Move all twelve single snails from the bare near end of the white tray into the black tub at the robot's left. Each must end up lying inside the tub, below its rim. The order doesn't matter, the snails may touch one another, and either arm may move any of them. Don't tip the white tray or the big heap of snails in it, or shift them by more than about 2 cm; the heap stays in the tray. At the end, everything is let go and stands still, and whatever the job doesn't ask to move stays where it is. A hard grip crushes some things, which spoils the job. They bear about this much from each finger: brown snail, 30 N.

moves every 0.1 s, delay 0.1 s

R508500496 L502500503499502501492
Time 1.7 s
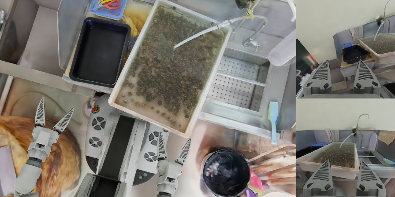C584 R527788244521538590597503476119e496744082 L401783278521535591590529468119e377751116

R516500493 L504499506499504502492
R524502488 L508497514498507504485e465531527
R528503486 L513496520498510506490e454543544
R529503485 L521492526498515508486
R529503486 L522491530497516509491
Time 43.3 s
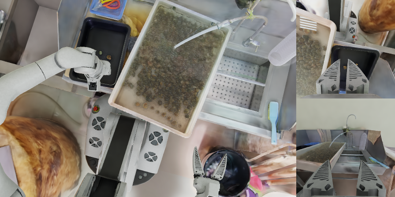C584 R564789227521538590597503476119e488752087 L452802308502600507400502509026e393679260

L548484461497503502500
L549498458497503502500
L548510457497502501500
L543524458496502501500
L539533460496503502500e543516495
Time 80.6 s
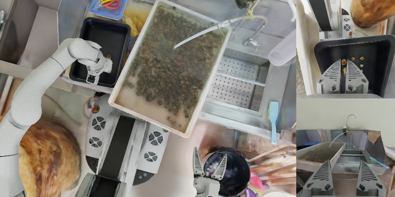C584 R564789227521538590597503476119e488752087 L444825322502600505405500531026e405699264

L502488497
L505478495
L514461492500496499500
L520451488499493499500
L527451482499493499500
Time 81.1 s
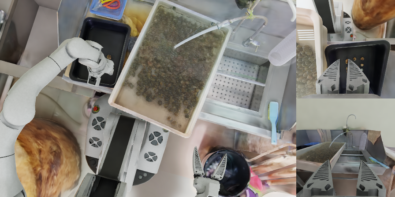C584 R564789227521538590597503476119e488752087 L450810315502600502403502526030e402691263

L533456478500493499500
L541469472500492499500
L545480470499492499500
L549492466498493499500
L551499465499493499500
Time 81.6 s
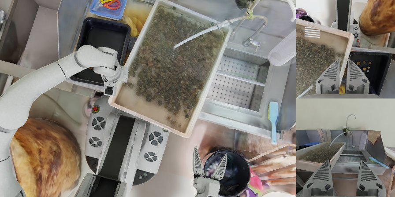C584 R564789227521538590597503476119e488752087 L470800301504600500401504514030e405682260

L551503464499492499500
L551505464498492499500
L550508464498493499500e535501487
L549511462498494499500e537504485
L549511465499494499500
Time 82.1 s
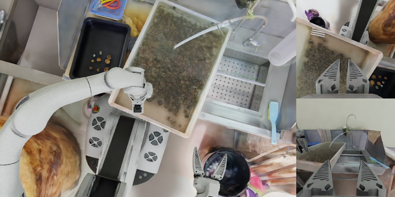C584 R564789227521538590597503476119e488752087 L498803281507600498400507501030e421684254

L550513464498493499500
L548516463497492499500
L545517463497491499500
L535515470498494500500
L526513477
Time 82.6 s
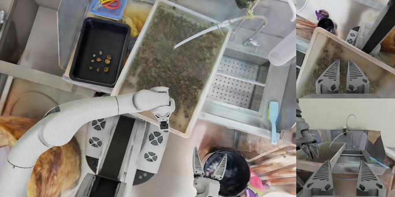C584 R564789227521538590597503476119e488752087 L518809267510599496401509490030e434689247

L513508487
L503503493
L499500499
L499500499
hold
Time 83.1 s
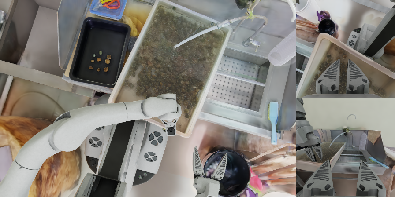C584 R564789227521538590597503476119e488752087 L522811264509599496401509489030e439692244

hold
hold
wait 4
L499507499
L499513497
L500522498
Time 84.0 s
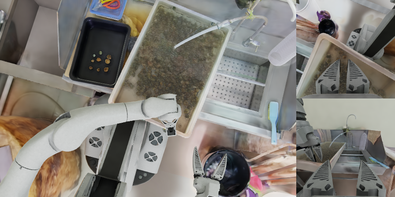C584 R564789227521538590597503476119e488752087 L521814263509599495401509489030e440694244

L501527499
L501526499
L501522498
L501513499501501500495
L500506499501501500495
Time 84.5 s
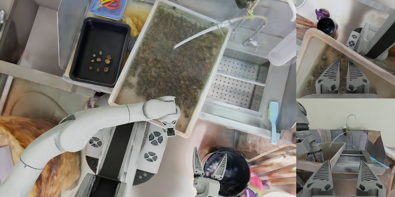C584 R564789227521538590597503476119e488752087 L522823262509599495401509488028e442699243

L500502501501501500495
L499501503501500500495
L499501504501500500495
L499501504501500500495
L499501503501500500495
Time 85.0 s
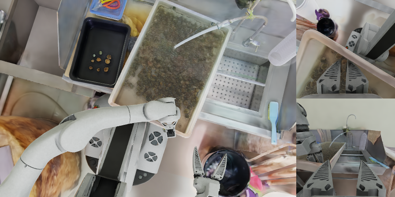C584 R564789227521538590597503476119e488752087 L522823261509599495401509489022e442700243

L500501502500500500495
L499501502500500500509
hold
hold
hold
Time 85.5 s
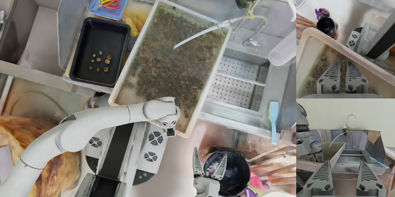C584 R564789227521538590597503476119e488752087 L522823262509599496401509488022e440698244

hold
L496488502
L492475504
L482458511501500500500
L472449518501501501500
L460451526501501501500
